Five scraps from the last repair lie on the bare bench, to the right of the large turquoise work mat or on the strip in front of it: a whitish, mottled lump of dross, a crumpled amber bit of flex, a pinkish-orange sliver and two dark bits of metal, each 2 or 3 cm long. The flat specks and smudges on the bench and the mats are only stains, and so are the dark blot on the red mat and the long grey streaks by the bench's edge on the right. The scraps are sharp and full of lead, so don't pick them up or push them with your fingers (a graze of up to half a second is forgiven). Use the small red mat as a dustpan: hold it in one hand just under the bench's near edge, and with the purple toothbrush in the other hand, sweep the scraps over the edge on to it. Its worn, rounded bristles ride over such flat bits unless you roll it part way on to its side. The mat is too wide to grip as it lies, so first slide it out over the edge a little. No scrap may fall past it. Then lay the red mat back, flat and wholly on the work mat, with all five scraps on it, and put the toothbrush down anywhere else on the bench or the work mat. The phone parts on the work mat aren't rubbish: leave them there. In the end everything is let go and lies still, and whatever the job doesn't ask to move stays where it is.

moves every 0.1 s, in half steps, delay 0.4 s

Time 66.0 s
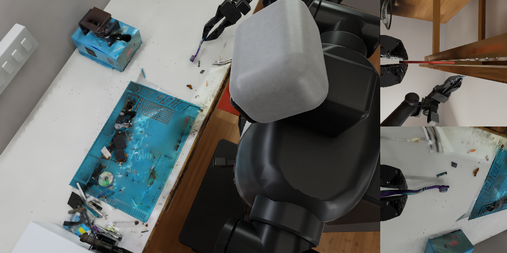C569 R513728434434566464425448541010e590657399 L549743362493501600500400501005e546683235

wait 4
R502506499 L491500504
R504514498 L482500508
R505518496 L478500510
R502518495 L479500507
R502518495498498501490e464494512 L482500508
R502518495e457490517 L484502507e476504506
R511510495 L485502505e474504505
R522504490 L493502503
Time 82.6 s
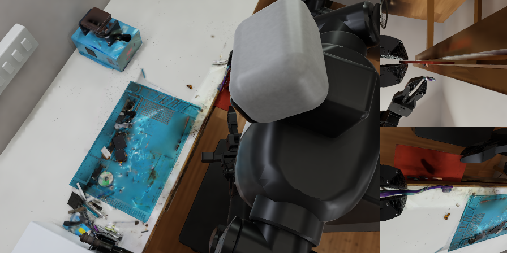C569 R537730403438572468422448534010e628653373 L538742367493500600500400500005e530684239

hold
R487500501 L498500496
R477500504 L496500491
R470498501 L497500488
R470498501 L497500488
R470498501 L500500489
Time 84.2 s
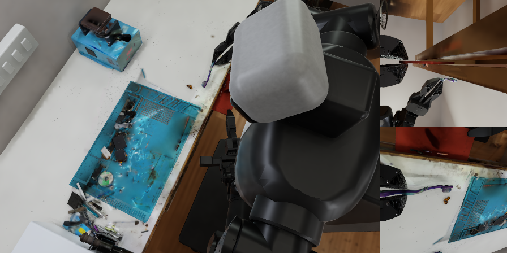C569 R521728405438572469422448535010e621657377 L536742363493500600500400500005e529684235

R470502502 L500500496
R473502503502500499490
R473502503
R471500500
R470500502 Le491500504
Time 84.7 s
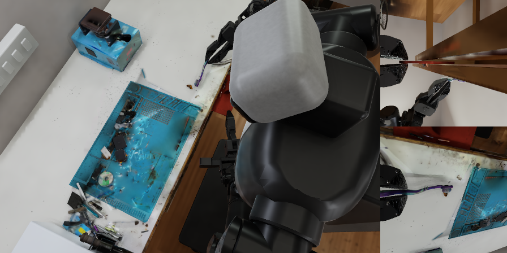C569 R514728406438572470422448535010e618659379 L536742361493500600500400500005e528684234

R473502503 Le491500504
R473502503502500499490
R473504503
R472506502
R485514500
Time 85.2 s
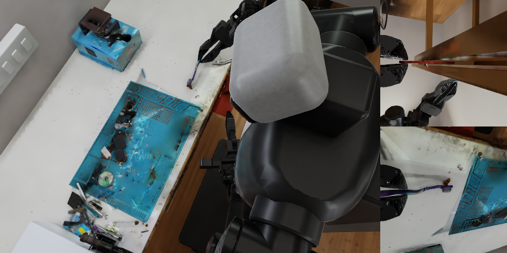C569 R507728407438573471422448535010e613661381 L536743361493501600500400501005e528684234

R496522500
R499524498
R501522497e492510493
R509512491e504508485
R519506489
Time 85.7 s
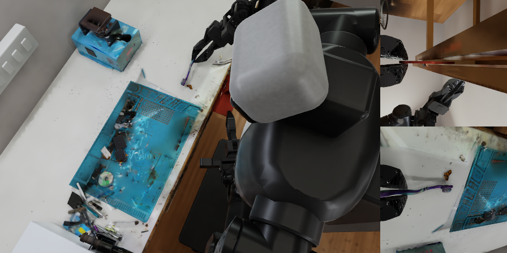C569 R502730408438573471422447534010e609663382 L536742361493500600500400500005e527684234

R527504488
R527502488
R527502488
R525502487
R525502487
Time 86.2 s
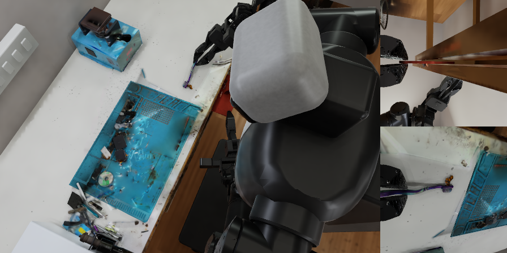C569 R504733407438573471422448534010e610664381 L536742361493500600500400500005e527684234

R526502489
R526502489
R527500486
R527500486
R526502489
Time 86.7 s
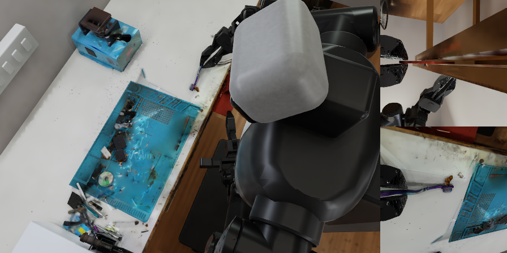C569 R511733404438573471422448534010e615662377 L536742361493500600500400500005e527684234

R526502489
R526502489
R525502487
R525502487
R527502488
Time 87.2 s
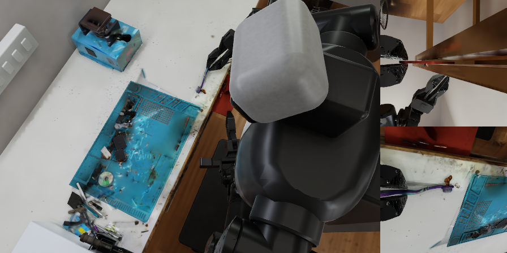C569 R517733401438573471422448534010e619661374 L536742361493500600500400500005e527684234

R527500488 Le491500504
R526500489 Le489500505
R525502487
R526502489
R526502489
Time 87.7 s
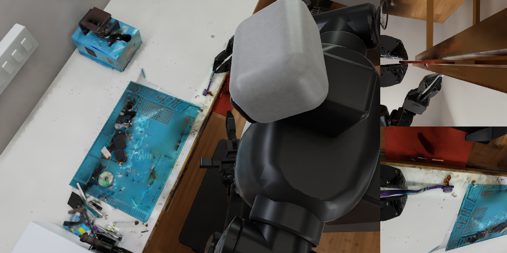C569 R523733398438573471422448534010e624659371 L536742361493500600500400500005e527684234

R516500493
R514500492
R517500490
R516502491
R515502493
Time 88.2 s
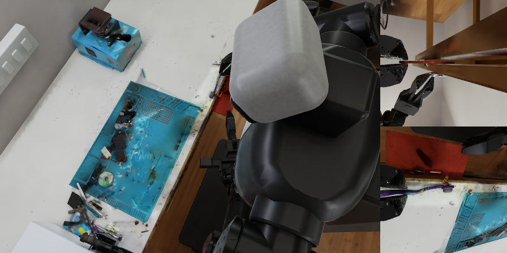C569 R529733396438573471422448534010e627657367 L536742361493500600500400500005e526684234

R515500493
R516500493
R510500493
R505496496
R499492498
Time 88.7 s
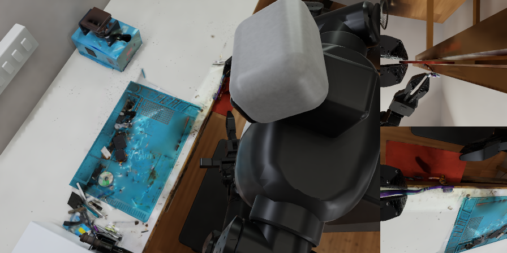C569 R533733394438573471422448534010e629656365 L536742361493500600500400500005e526684234

R497490499
R497490499
R496492500
R496494500
R496494500
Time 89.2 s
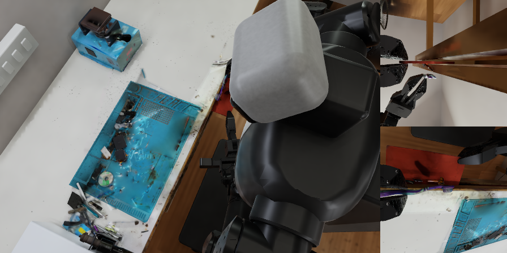C569 R534732393438573471422448534010e630655364 L536742361493500600500400500005e526684234

R494494501
R494494501
R494492501
R492492501
R492494501
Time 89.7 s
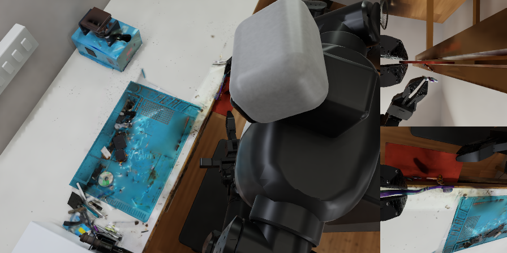C569 R533730393438573471422448534010e631655364 L536742361493500600500400500005e526684234

R492494501
R492494501
R494496501
R497498499
hold
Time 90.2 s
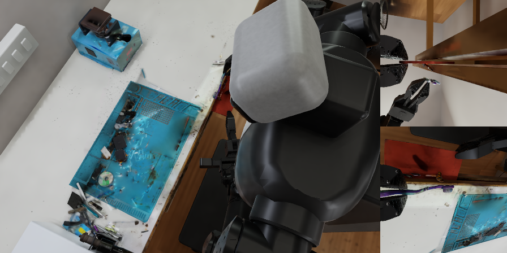C569 R532729393438573471422448534010e631655364 L536742361493500600500400500005e526684234

hold
R487500499502500499490 L498500495
R477500502 L498500490
R471500500 L497502488
R474502501502502499490 L498502490
R474502501 L499502492
R473500499 L500500491
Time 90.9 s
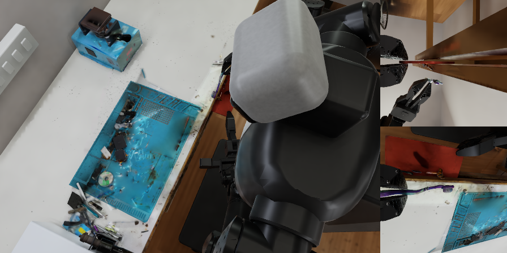C569 R530729394439574472422448534010e630655365 L536742361493500600500400500005e525684234

R472502502 L500500491
R472502502503500501490 L500502491
R472502502 L501502493
R471502500 L502500495
R472502502502500499490 L502500495
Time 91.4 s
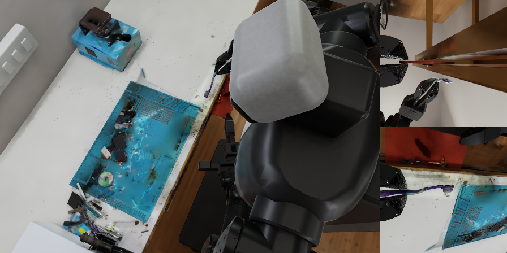C569 R523729395438574473422448535010e627658366 L535742358493500600500400500005e525684232

R475502503 L502502495
R472500502 L502502495
R472502502502500499490 L502500495
R478510501 L502500495
R482514499 L500502496
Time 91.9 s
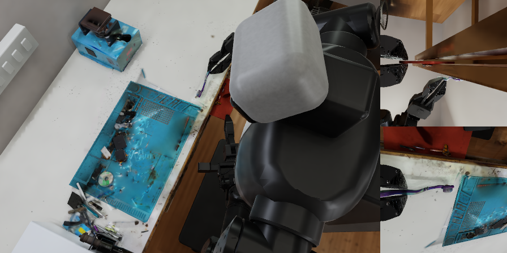C569 R517729395438575475422447534010e623661368 L534742357493500600500400500005e524684230

R491518500
R500520500
R513514494
R522506490
R529504487
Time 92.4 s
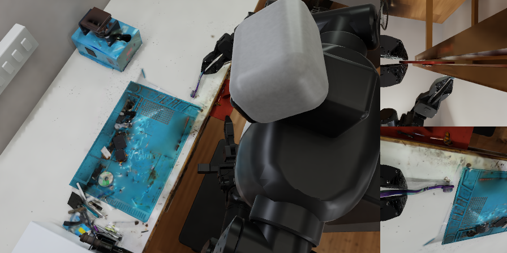C569 R511731396439575475422447534010e620663369 L534742356493500600500400500005e524684230

R527502488
R528502490
R528502490
R528502490
R527502488
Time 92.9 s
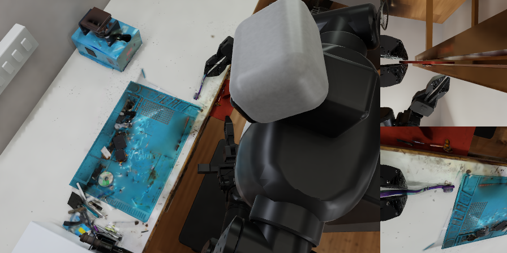C569 R515733394439575475422447534010e622662367 L534742356493500600500400500005e524684230

R527502488
R527502488
R528502490
R528502490
R517502494
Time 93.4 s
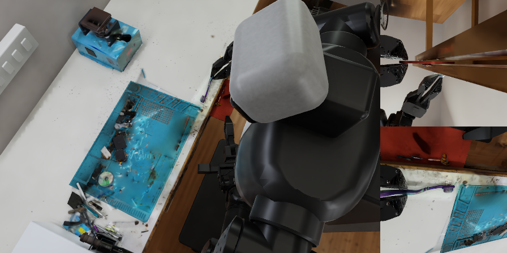C569 R521733391439575475422447534010e626660363 L534742356493500600500400500005e524684230

R517502494
R519502494
R518502492
R516502493
R516502493
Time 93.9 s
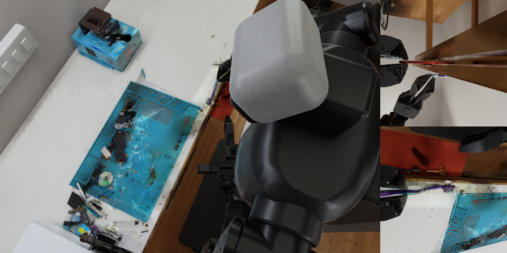C569 R526733389439575475422447534010e630657360 L534742356493500600500400500005e524684230

R517502494
R514500496
R506496499
R500490500
R498490501
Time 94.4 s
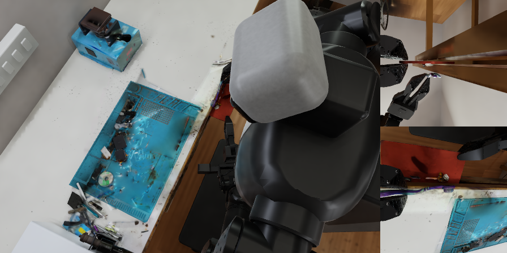C569 R530733387439575475422447534010e632656358 L534742356493500600500400500005e524684230

R498492501
R498494501
R496494502
R496494502
R495492502
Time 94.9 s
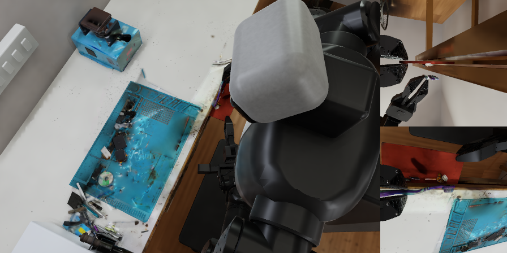C569 R531732387439575475422447534010e632655357 L534742356493500600500400500005e524684230

R495494504
R494494505
R493494503
R493492503
R495492502
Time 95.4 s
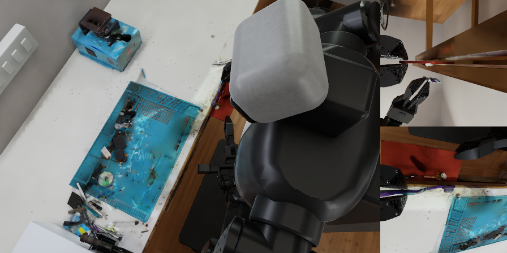C569 R530730387439575475422448534010e632655358 L534742356493500600500400500005e524684230

R495494502
R495496502
R497498503
hold
hold
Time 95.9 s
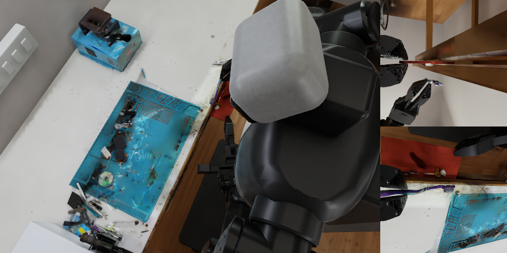C569 R529729387439575475422448534010e632655358 L534742356493500600500400500005e524684230

hold
R495500502498504495490 L507500490
R491502504493506490490 L513500481
R483498501491504491490 L517500475
R484500503491504491490 L520498476
R484500503491506491490 L520498476
R486500502493506490490 L520500476
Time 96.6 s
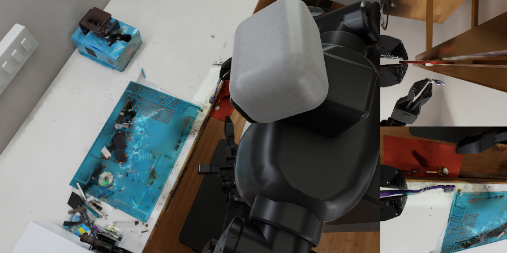C569 R528729388441577476421451536010e631656359 L535742355493500600500400500005e524684229

R486498502493504490490 L517498475
R484498503491504491490 L515496476
R484500503491504491490 L508492474
R484500503491504491490 L504488474
R484500503493504490490 L496484476
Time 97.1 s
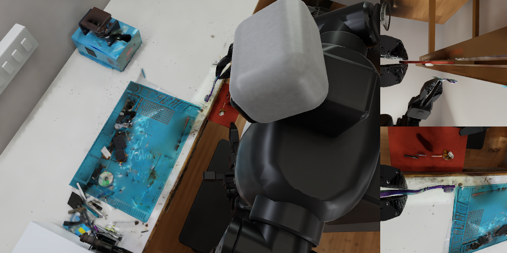C569 R525729390447581473419462544010e628658362 L539742349493500600500400500005e526683224

R484500503493506490490 L495482478
R483500501491504491490 L493482479
R484500503491504491490 L493482479
R485502507493506490490 L493482479
R486500504493506490490 L493482479
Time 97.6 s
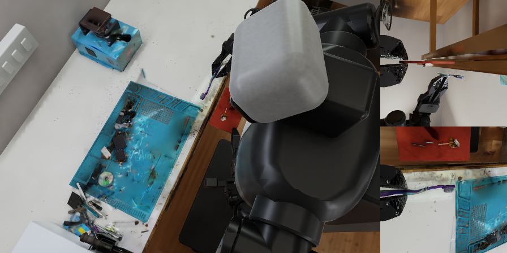C569 R522730391454583469418474551010e623661367 L540740342493500600500400500004e525681218

R486500504491504489490 L493482479
R485502505491504489490 L493482479
R485504505493506490490 L490484478e500488471
R486502502493506490490 L488488479e503488472
R488506503493504490490 L479494479500496500496
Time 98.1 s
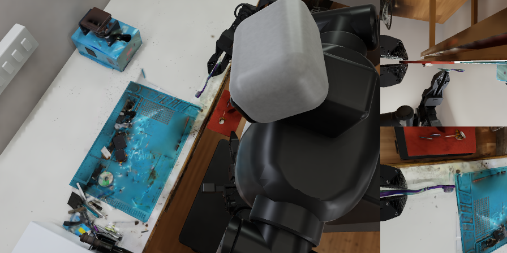C569 R519730392461585465419486557010e618664371 L537735337493500600500400500005e522679211

R487508506494504492490 L476496480
R491512504495504494490 L477498482500494500496
R495512502496502495490e489494520 L475498483500494500496
R498516501e497492517 L477498484500494500496
R500516500 L477500482
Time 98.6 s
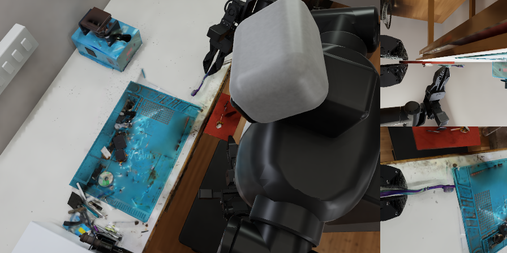C569 R516730394467586461421497561010e612666376 L534732332492500600500400500005e522676205

R501516497 L477500482500494500496
R502516499 L477500482500494500496
R502512499500500500526 L477500482500494500496
R501506497500500500526 L475500483
R499502498500500500522 L477500482500494500496
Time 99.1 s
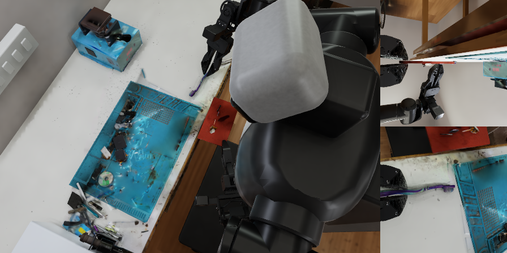C569 R515733394469586459422501562010e609665379 L528732327487500599500400500005e521674202

R499502498500500500509 L477500482500494500496e508494488
R501496497 L477500482500494500496
R502492499 L475498483
R503488501 L475500483500494500496
R503486503e506488513 L477500482500494500496
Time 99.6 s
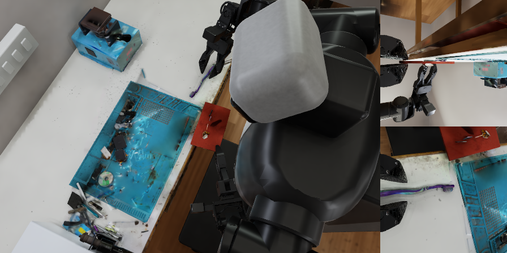C569 R515735394469586460422501562033e609665379 L522733323483500598500400500005e520673199

R503484503e507488515 L477500482500494500496
R503486503 L475500483
R503486501 L477500482501494502496
R502484504 L477498482501494502496
R502484505 L477502482500494500496
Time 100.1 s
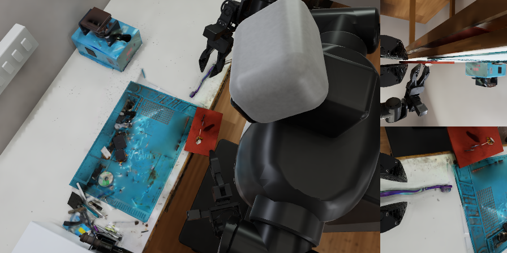C569 R515732394468586459422501562035e610664380 L517733318478500598499400500005e520671196

R502484504 L474500481
R503486503500500500507 L477500482500494500496
R503486503500500500507e507486515 L477500482500494500496
R503486503499500498511e507484516 L479500483500494500496
R503486503502500499508 L477500484
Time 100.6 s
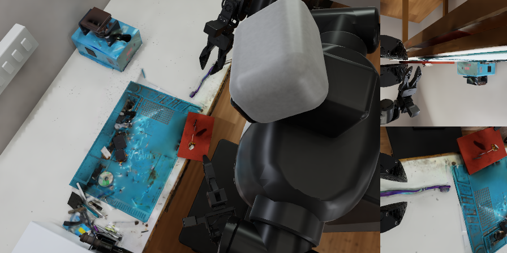C569 R515729395469586459422501562035e611663381 L511733314473500596500400500005e520669194

R501490502500500500505 L484498490
R502492504500500500509 L485498491500496500496e507496492
R502492504500500500508 L482498490e508496494
R502490504500500500506 L486500489
R503490503500500500511e506486513 L484500490500496500496
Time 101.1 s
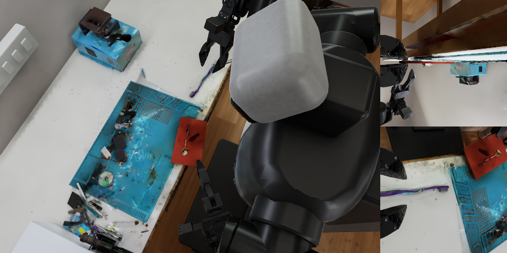C569 R516725395469586459422501562046e612661383 L505733310469500595500400500005e519668192

R503492503500500500509e508484514 L487500491
R503494503502500499507 L490500492
R501494502 L488498492501498502496
R501494502 L491500495
R501496502500500500508 L491500495500498500496
